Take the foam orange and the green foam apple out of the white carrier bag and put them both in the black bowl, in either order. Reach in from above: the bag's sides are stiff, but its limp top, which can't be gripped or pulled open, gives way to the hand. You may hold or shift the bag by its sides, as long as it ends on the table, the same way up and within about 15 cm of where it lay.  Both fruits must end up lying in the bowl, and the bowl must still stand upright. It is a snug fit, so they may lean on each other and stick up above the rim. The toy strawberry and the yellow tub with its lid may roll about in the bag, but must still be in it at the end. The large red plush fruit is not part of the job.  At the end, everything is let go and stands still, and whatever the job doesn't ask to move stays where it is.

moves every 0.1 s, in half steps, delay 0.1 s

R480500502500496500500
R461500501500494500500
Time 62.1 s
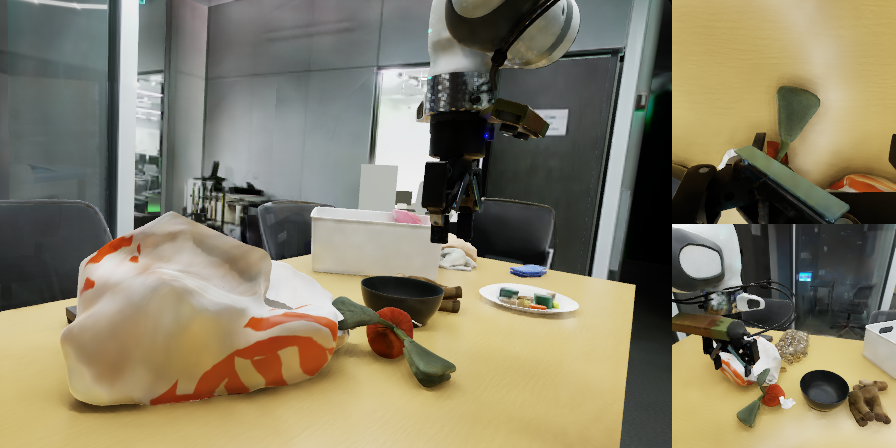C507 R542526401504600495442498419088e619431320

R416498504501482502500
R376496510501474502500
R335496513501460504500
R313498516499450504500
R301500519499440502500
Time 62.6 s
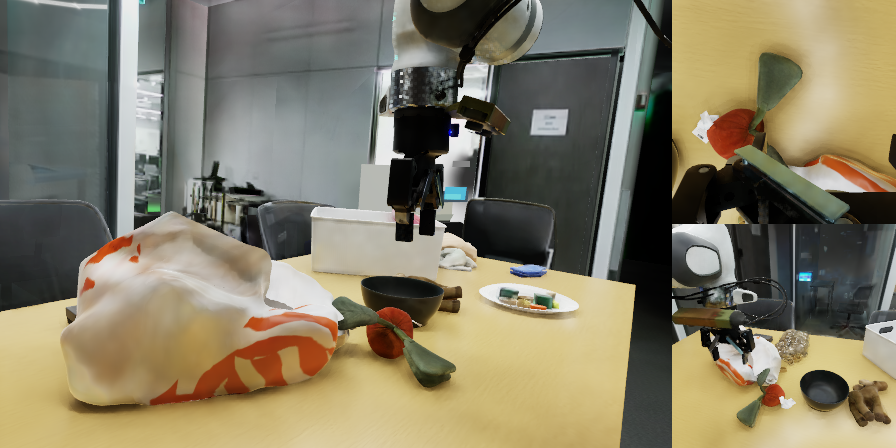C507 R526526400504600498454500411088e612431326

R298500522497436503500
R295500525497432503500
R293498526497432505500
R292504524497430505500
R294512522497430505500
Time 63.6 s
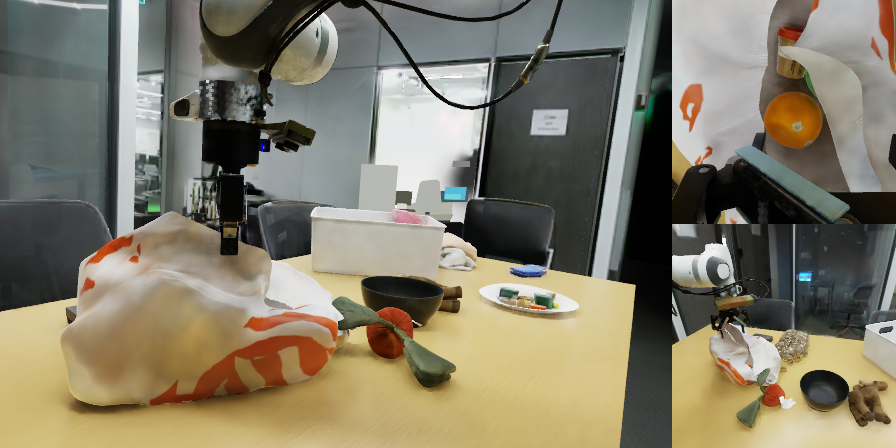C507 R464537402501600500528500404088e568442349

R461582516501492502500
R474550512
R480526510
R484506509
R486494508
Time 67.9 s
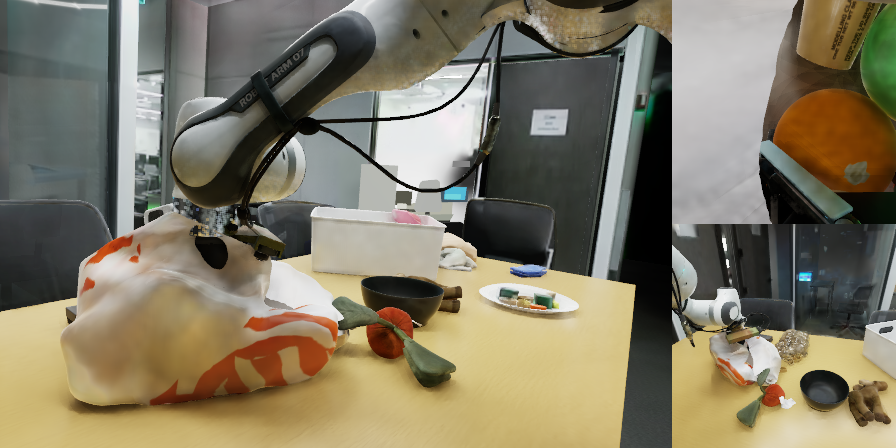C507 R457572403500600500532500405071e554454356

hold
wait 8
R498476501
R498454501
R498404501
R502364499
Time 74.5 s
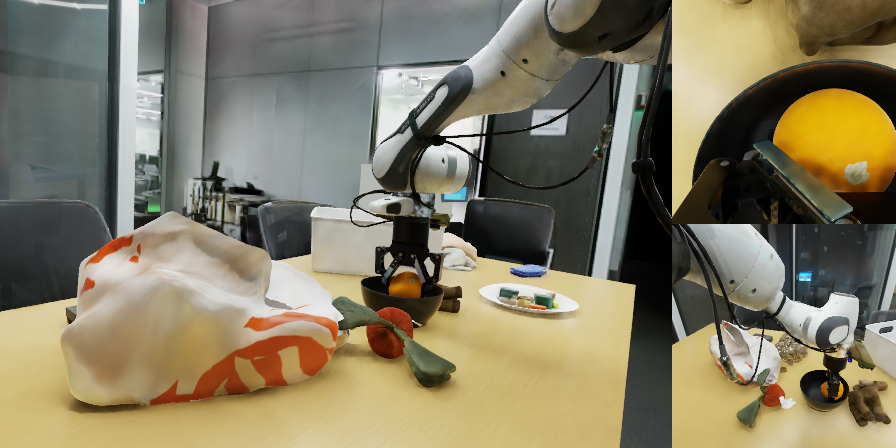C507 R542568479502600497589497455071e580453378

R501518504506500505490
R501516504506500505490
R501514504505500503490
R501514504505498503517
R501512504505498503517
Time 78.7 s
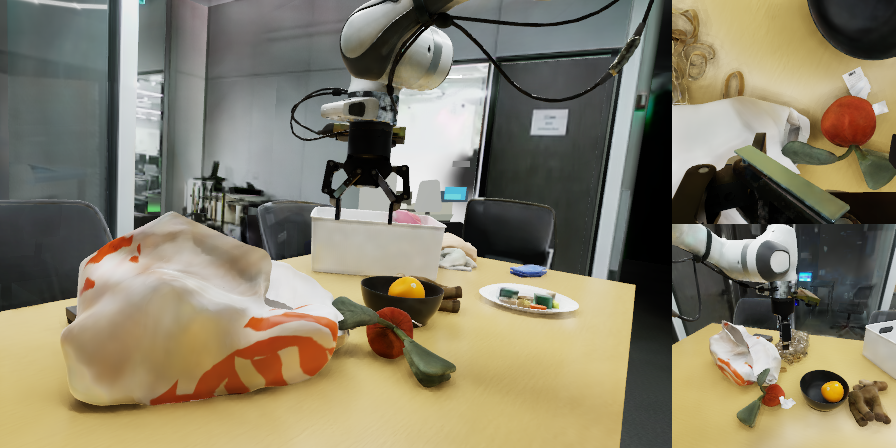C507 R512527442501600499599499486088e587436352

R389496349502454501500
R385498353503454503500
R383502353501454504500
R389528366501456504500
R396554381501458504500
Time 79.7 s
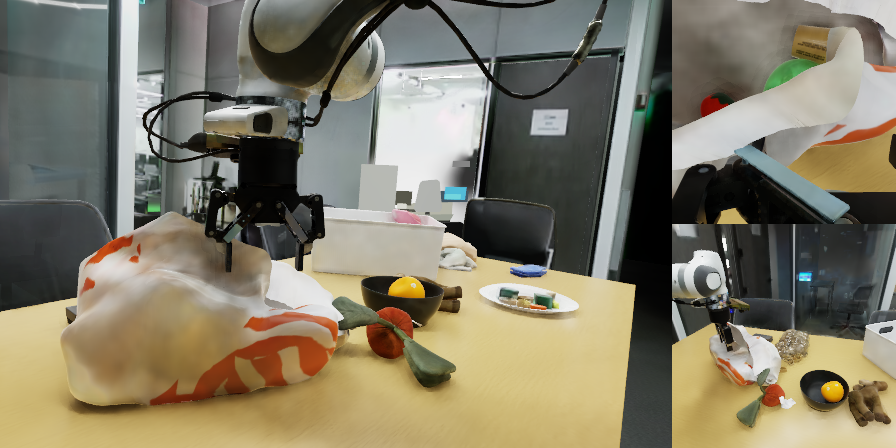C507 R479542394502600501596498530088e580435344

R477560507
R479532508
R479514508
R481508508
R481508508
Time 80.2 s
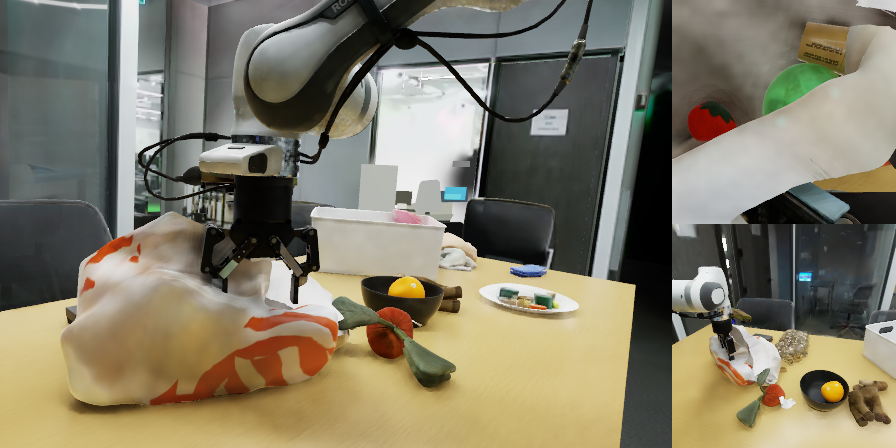C507 R479551394502600500595498531088e577437347

R481508508
R483508507
R485508506
R489508505
R490504503
R492500502
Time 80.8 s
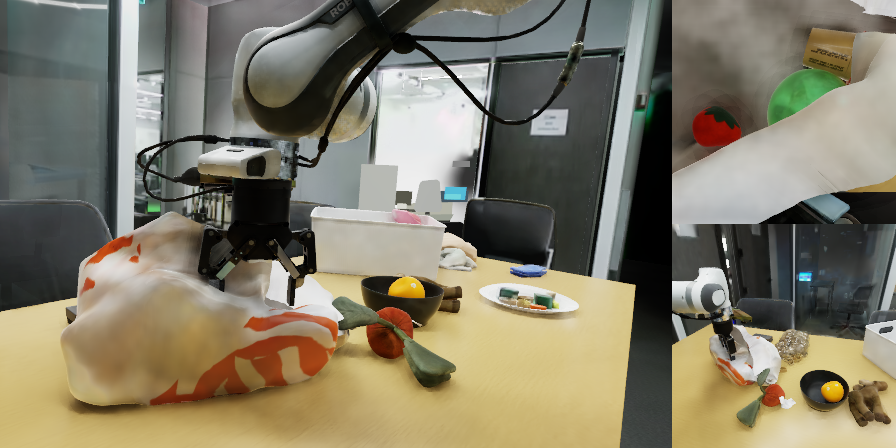C507 R477552395501600501595499531088e576438347

R492498500
R494496502
R496496501
hold
hold
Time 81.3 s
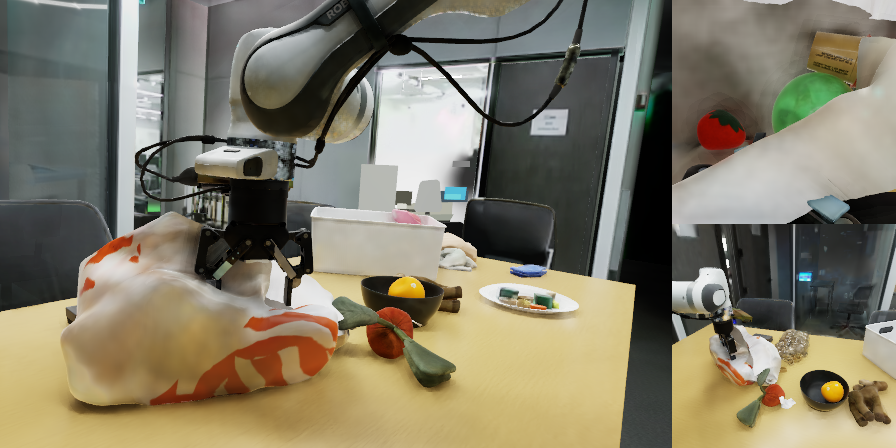C507 R476552395500600501595500530088e575438348

R503500497
R503500497
R503500497
R503500497
R503500497
R503500497
R503500497
R503518497
R503536497
R503560497
R502576499
R498576501
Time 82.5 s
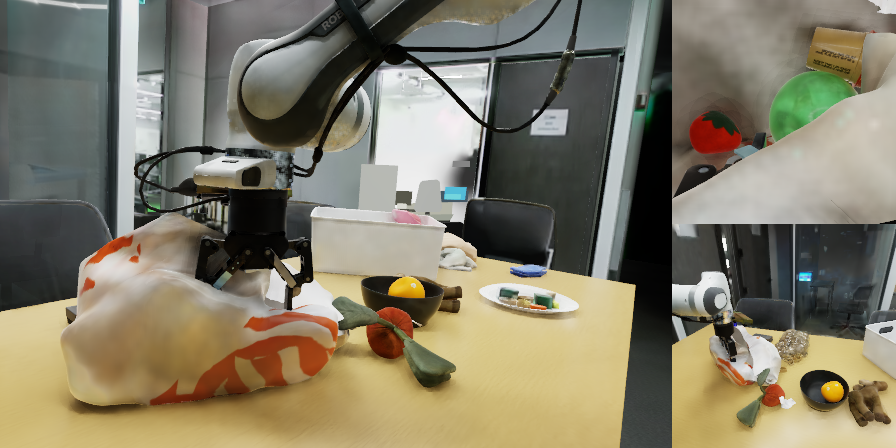C507 R477557395502600499595498530088e574439349

R499570502
R499552504
R500536506506500505500
R500524506506498505500
R500518506506498505500
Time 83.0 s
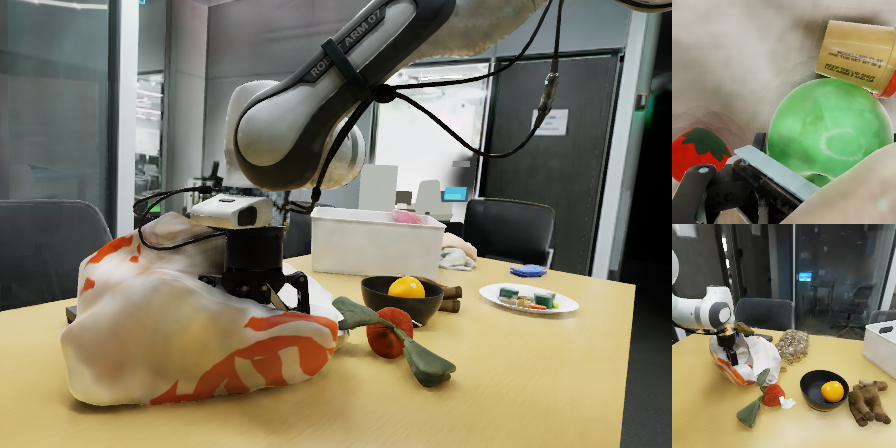C507 R476567394502600497596499529088e569442352

R502512506506498505500
R502510506507498504500
R502508506507498504500
R502506506507498504500
R502506506507498504460
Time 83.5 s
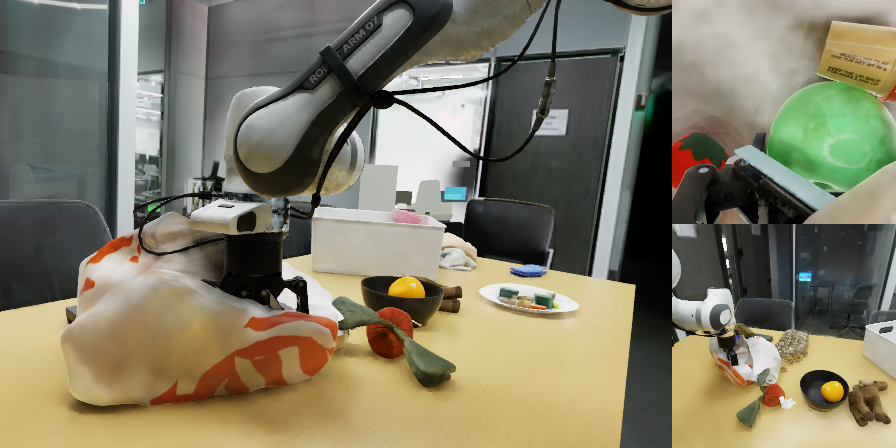C507 R476569394502600497596499529088e569443353

R502506506507498504460
R503504503505498503460
R505502503502498501460
R505502503502500501460
R507502502502500501460
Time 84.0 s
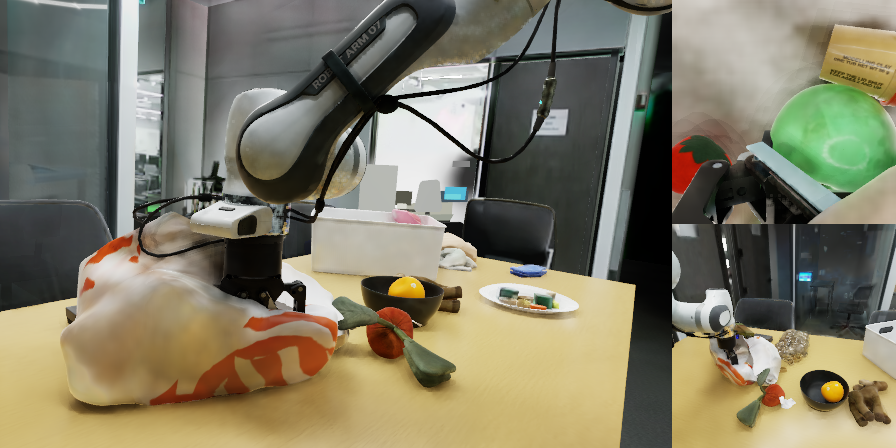C507 R476569395500600499595500530078e569443353

R506502500
R506500500
R506500500
R506502500
R506502500
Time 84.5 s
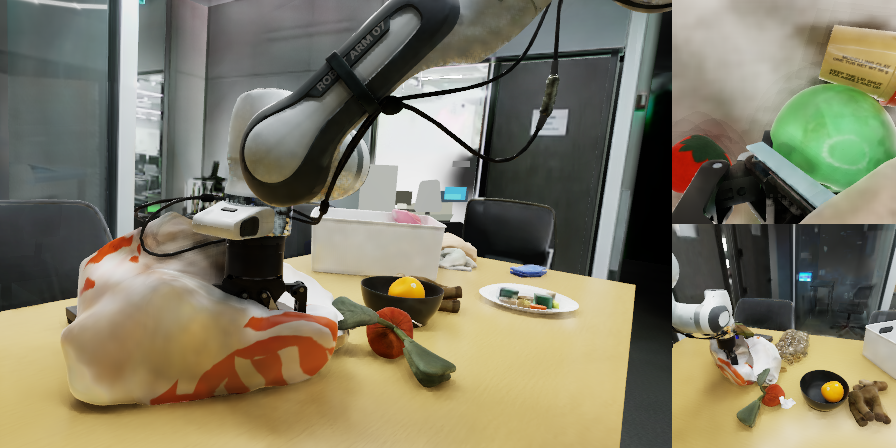C507 R476569395499600500595500530078e570442352

R504502499
R504502499
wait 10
R504480499
R504460499
R502412499
R496366501
R492320507
R488290510498500507490
R510294535496508507490
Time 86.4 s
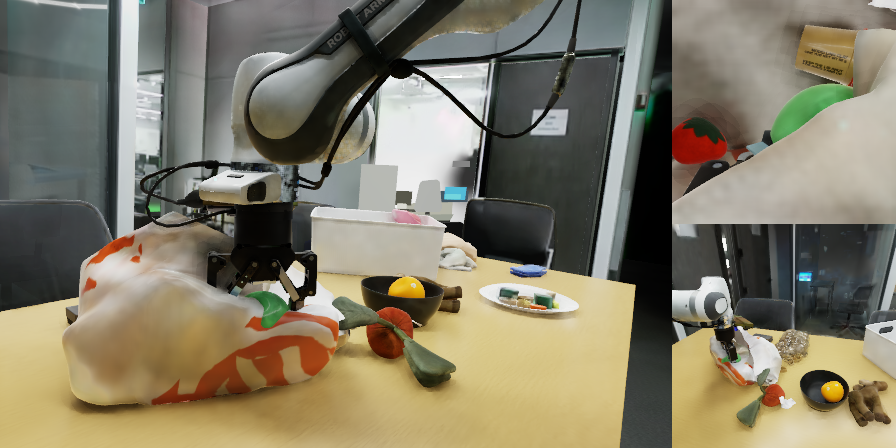C507 R480556396503600501596496529078e575439348

R530312560496516507490
R559366595496526507490
R577412619494534508490
R589454630494538508490
R590476634494542508490
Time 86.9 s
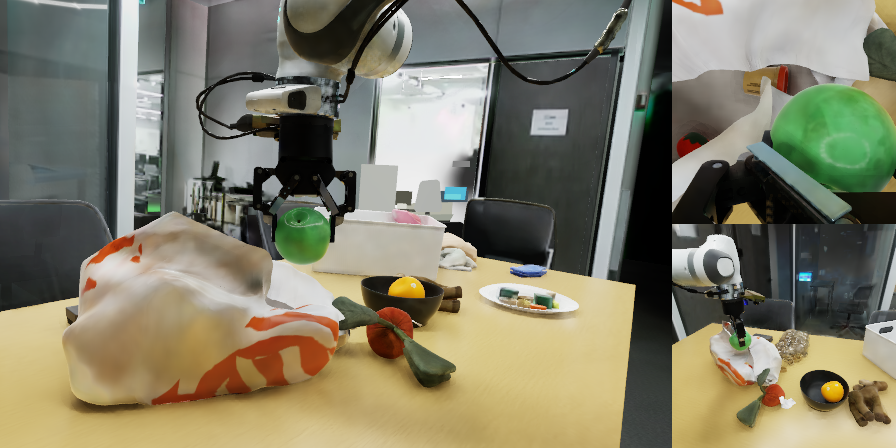C507 R493530411504600502599496512078e586434343

R589484632497544509490
R587484631497546509490
R582486630498548509490
R580488635498548509490
R574490643498544509490
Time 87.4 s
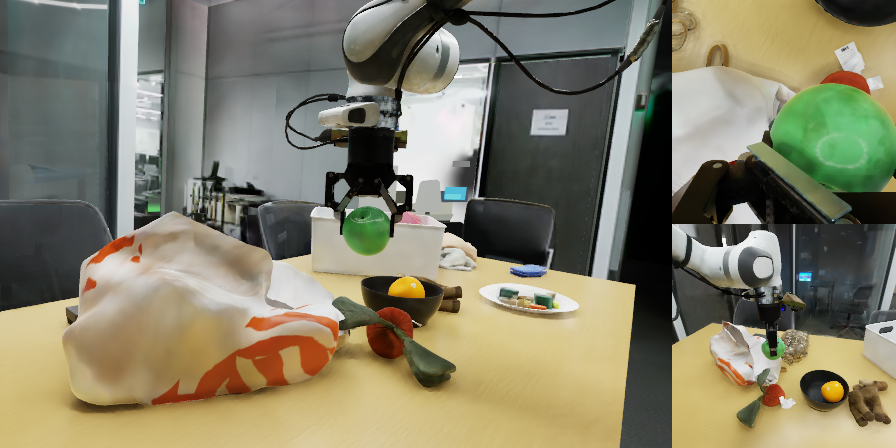C507 R518531437504600500598496482078e590434347

R572494650499542511490
R555520636501536510490
R538546622500532508490
R506562590501520510490
R480564566503510510490
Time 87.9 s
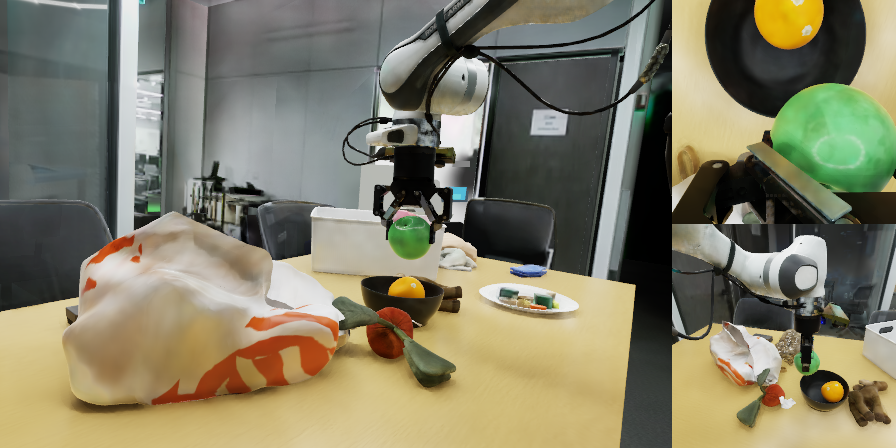C507 R539537457505600498591495458078e589436356

R464546548503504510490
R459524537505502511490
R460500533505500511490
R461486530505500511490
R463480530505500511490
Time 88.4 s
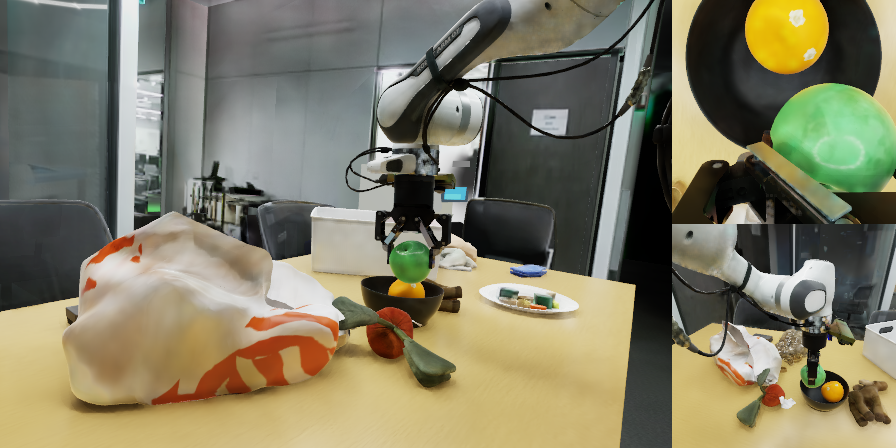C507 R540547461505600497589494455078e586440362

R463480530505500511490
R463480530505500511490
R463480530505500511490
R468482526505500509490
R476492518504498507490
R486500510
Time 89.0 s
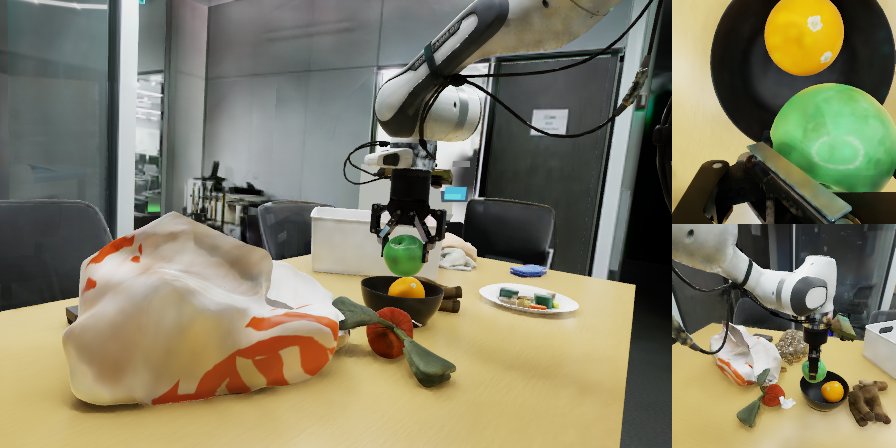C507 R536545464501600499589499454078e586440362

R495504504
hold
R504500501
R504498499
R504498499
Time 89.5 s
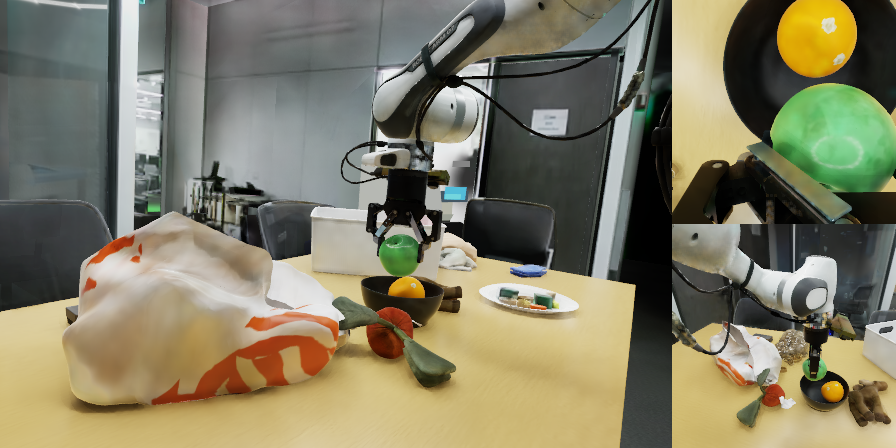C507 R535545465500600500589500455078e586440363

R501498498
R501498496
R499498496
R501498498
hold
R501498498
R499520496500506500490
R494542495499512498490
R494572493499514498490
R494596493499514498490
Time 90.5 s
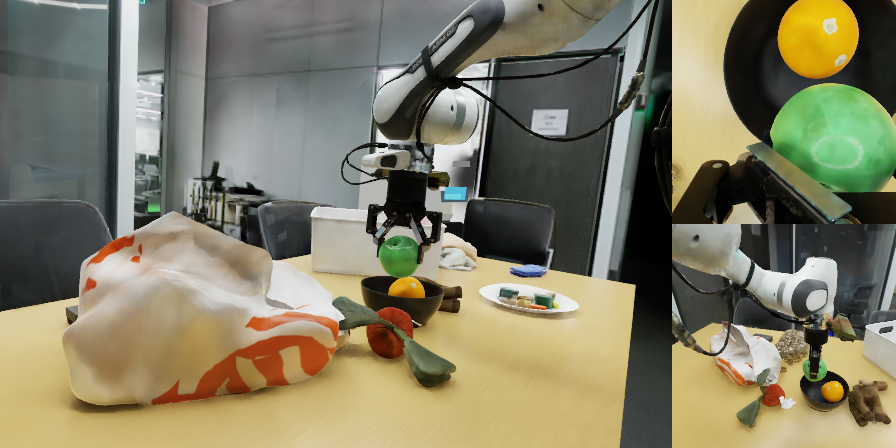C507 R535547465500600500589500454078e585441363

R494596493499512498490
R496584495499508498490
R496562495499506498490
R498546494500506500490
R498532494502506499490
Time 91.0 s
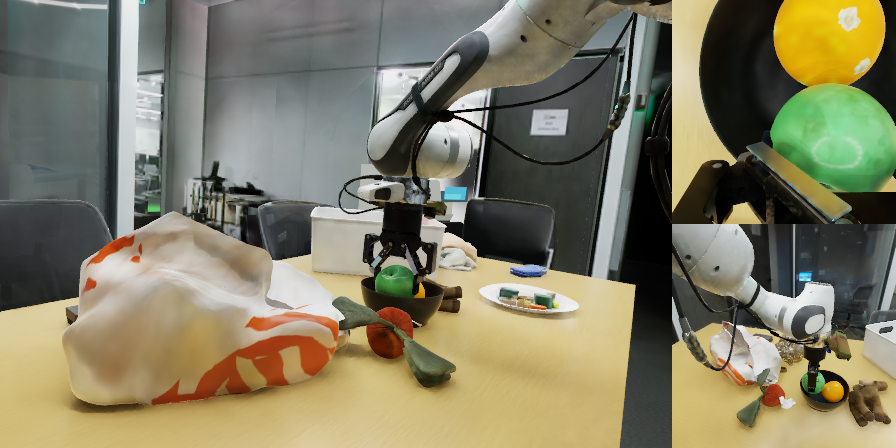C507 R534561465500600499587500451078e582444368

R500528494
R500522494
R500520494
R500516494
R500514494
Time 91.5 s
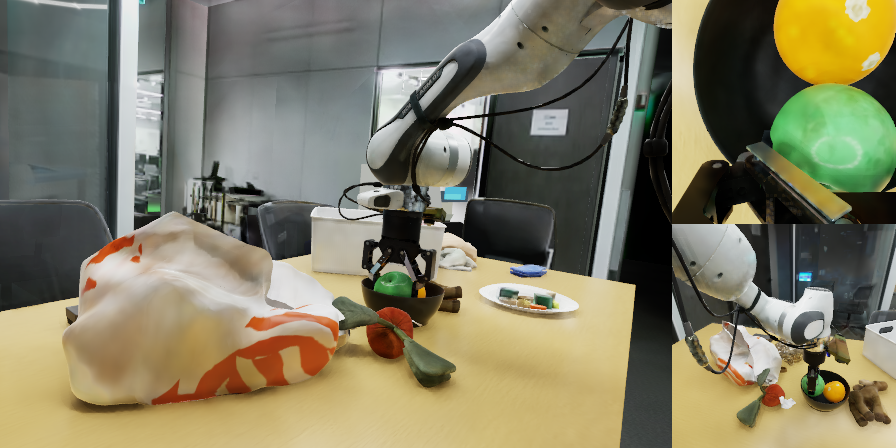C507 R534564465499600500587500451078e582445369

R500512494
R500512494
R500510494499504498514
R500508494499502498511
R499506496499500498511
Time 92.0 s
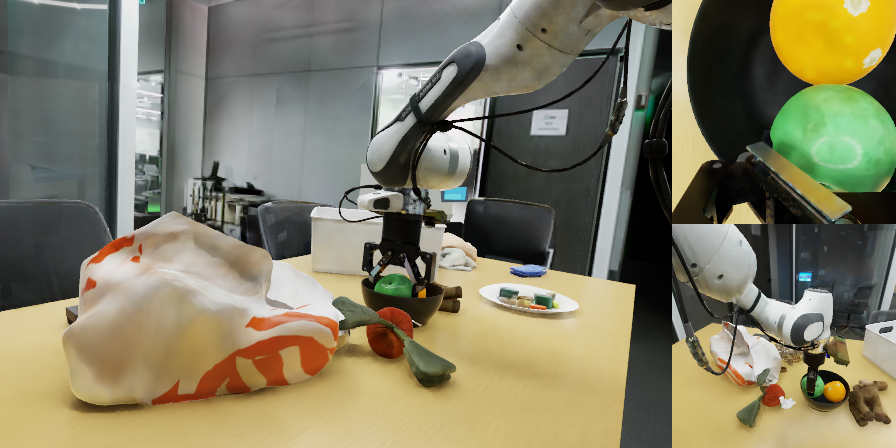C507 R534565464500600500586500449080e582445369

R499502498499500498506
hold
R501496502
R503496503
R503496503
R503496503
R503496503
R503496503
R503496503
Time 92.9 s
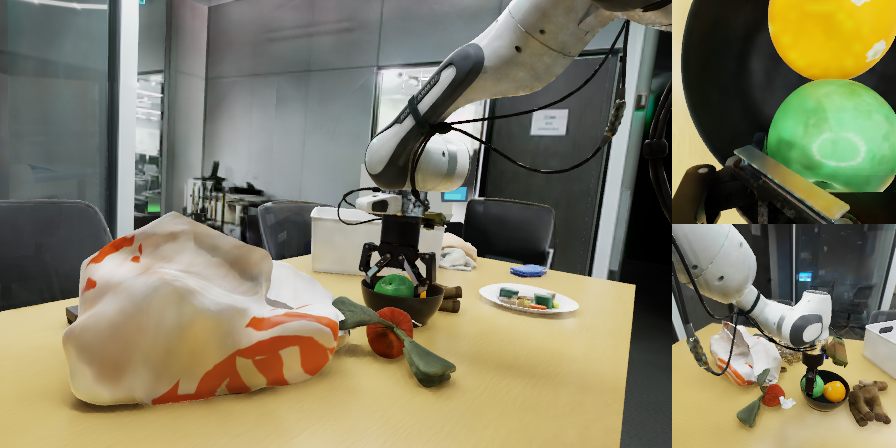C507 R534566464500600499586500449089e581445369

R501496502
hold
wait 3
R501476498
R501450498
R503402497
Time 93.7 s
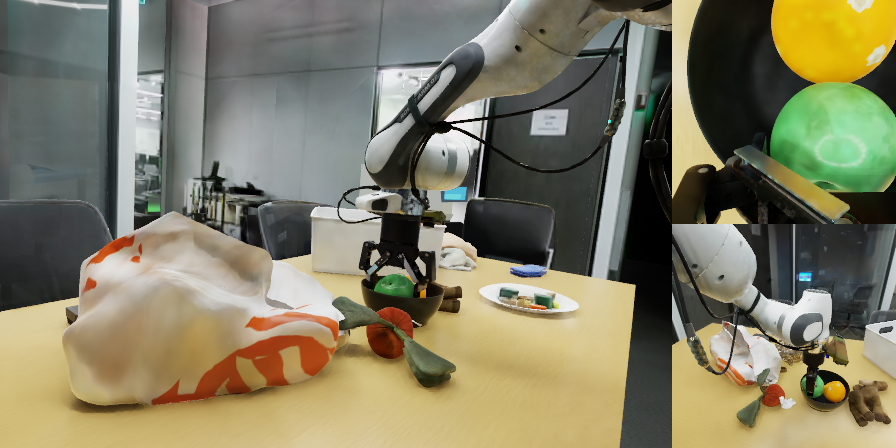C507 R534565465500600500586500449089e582445368

R503360495
R503340491
R503340489
R505380488
R503420489
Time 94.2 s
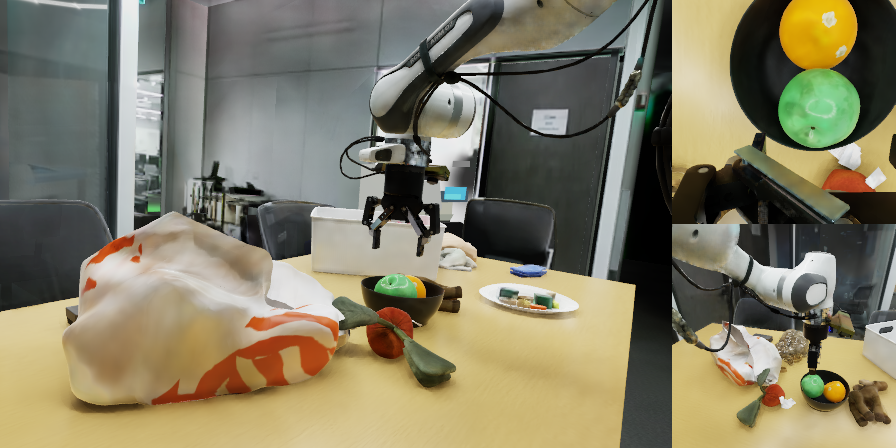C507 R533540465500600501586500449089e586440362

R503464491
R502492493
R503504495
R501504496
R501504496
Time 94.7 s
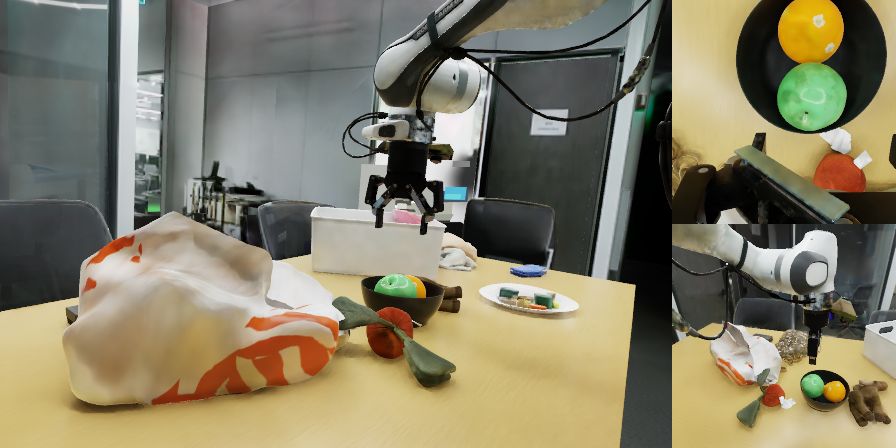C507 R534533465500600501586500449089e587439360

R501504496
R499504496
hold
hold
hold
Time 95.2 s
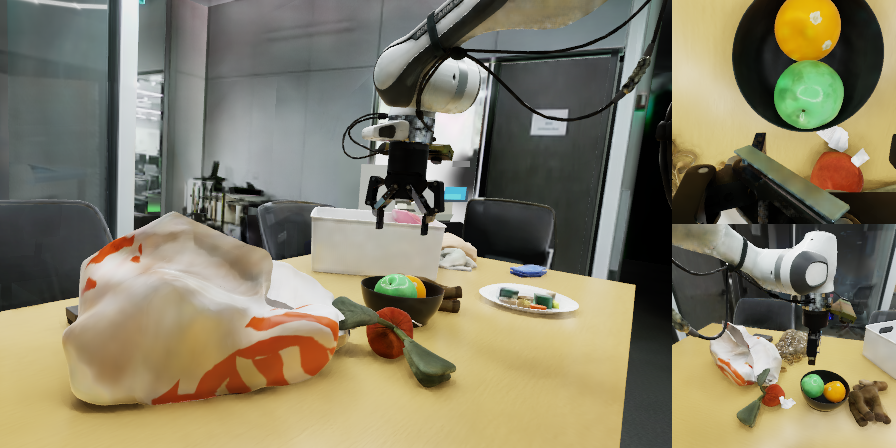C507 R534533464501600500586499449089e587439360

hold
hold
hold
hold
hold
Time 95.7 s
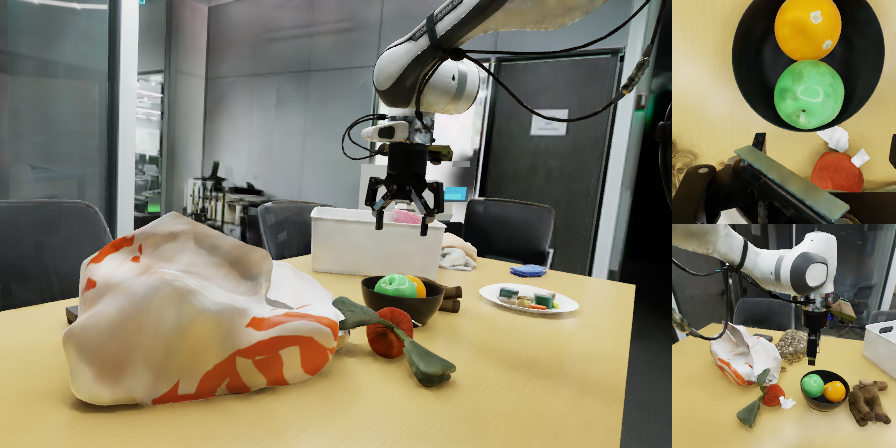C507 R534533464501600499586499449089e587439360

hold
hold
hold
hold
hold
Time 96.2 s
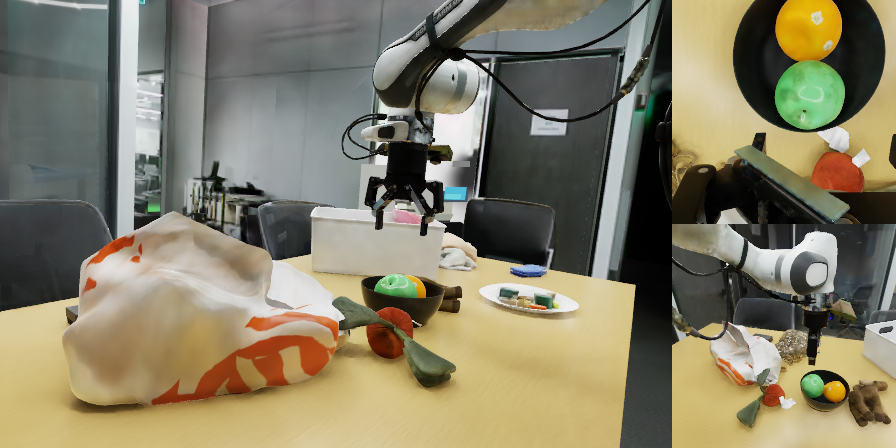C507 R534533464501600500586499449089e587439360

hold
hold
hold
hold
hold
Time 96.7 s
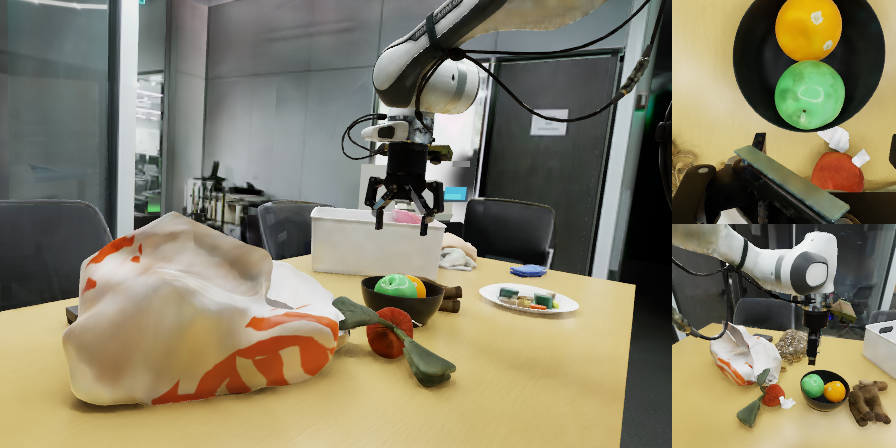C507 R534533464501600500586499449089e587439360

done
